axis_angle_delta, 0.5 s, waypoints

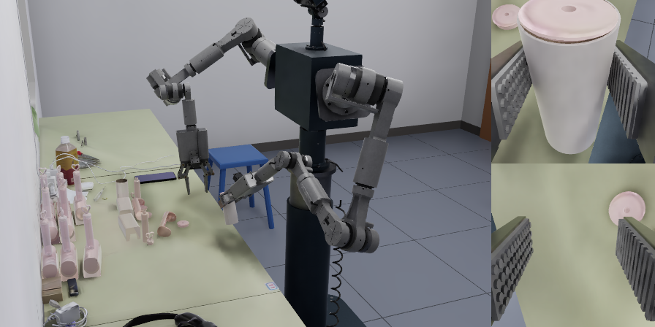R 361 -91 125, -4 10 -99, 98 -18 -6, 49. L 285 3 110, 26 -72 -65, -94 -34 0, 41. Base. Camera 771 1597 846, -30 -89 -34, -95 32 0

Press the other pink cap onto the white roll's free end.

right position: 4.6 -1.3 -6.1; rotation: -0.94 -0.35 -0.08 6.2; gripper: 5.3
left position: 0.0 0.1 -0.2; rotation: 0.10 0.93 0.36 0.1; gripper: 3.1
